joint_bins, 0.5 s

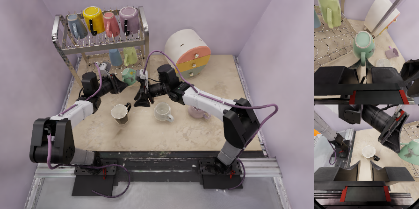R joints 42 101 75 1 -51 -10, 264 105 212, -10 95 -28, 98 5 -18, 33. L joints -3 83 42 22 35 -18, 393 177 169, 74 -61 -28, -45 -76 48, 12. Camera -114 10 858, 49 -1 -87, 0 -100 1

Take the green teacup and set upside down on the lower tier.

147 152 171 71 148 87 96 130 180 172 114 129 175 0
